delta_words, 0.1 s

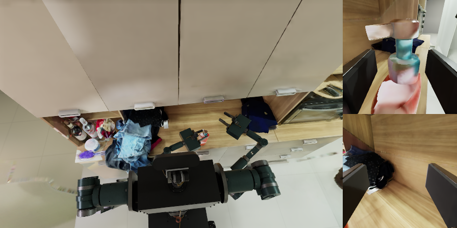R 320 1090 606, -77 1 64, 64 -1 77, 56. L 199 1200 535, 90 5 43, 43 1 -90, 47. Camera 1393, -2 86 50, 100 2 0

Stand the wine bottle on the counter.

R right 0 open 1 L left 40 up 12 tipnear 1 ccw 1 tipright 3 open 1
